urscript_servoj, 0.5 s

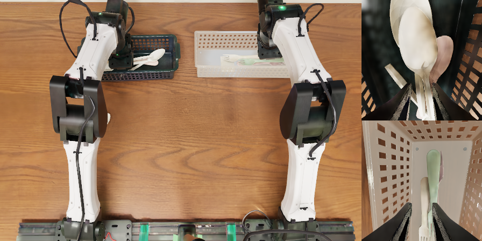R joints 6 138 126 -62 15 94, 534 -251 80, 26 -24 -94, -96 0 -27, 27. L joints -7 141 122 -60 2 -99, 516 191 34, 17 -3 -98, 98 5 17, 27. Camera 25 31 888, 32 -1 -95, 0 -100 1
servoj([0.1019, 2.4139, 2.1951, -1.0847, 0.2645, 1.6420]) # right
rq_move(180) # right
servoj([-0.1256, 2.4583, 2.1315, -1.0559, 0.0262, -1.7303]) # left
rq_move(179) # left

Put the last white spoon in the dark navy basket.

servoj([0.0423, 1.9929, 1.9166, -1.3119, 0.0336, 1.5969]) # right
rq_move(68) # right
servoj([-0.1016, 2.2612, 2.1677, -1.2419, 0.0346, -1.2778]) # left
rq_move(178) # left
